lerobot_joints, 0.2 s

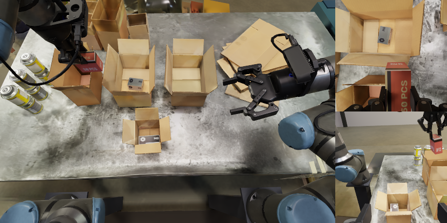R joints -72 -69 -136 -32 154 -55, 301 -173 348, -5 94 -34, 100 5 0, 87. L joints -89 -78 -102 -77 87 88, 459 243 343, 21 -7 -98, -98 -5 -21, 33. Camera 72 -7 749, 43 -2 -90, -2 -100 1
{"right_j1.pos": -71.8, "right_j2.pos": -69.5, "right_j3.pos": -136.2, "right_j4.pos": -32.5, "right_j5.pos": 154.3, "right_j6.pos": -55.0, "right_grip.pos": 99, "left_j1.pos": -88.8, "left_j2.pos": -77.8, "left_j3.pos": -102.0, "left_j4.pos": -77.5, "left_j5.pos": 87.1, "left_j6.pos": 87.7, "left_grip.pos": 37}

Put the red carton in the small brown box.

{"right_j1.pos": -71.8, "right_j2.pos": -69.5, "right_j3.pos": -136.2, "right_j4.pos": -32.5, "right_j5.pos": 154.3, "right_j6.pos": -55.0, "right_grip.pos": 100, "left_j1.pos": -102.6, "left_j2.pos": -76.9, "left_j3.pos": -109.8, "left_j4.pos": -70.9, "left_j5.pos": 90.1, "left_j6.pos": 74.2, "left_grip.pos": 22}
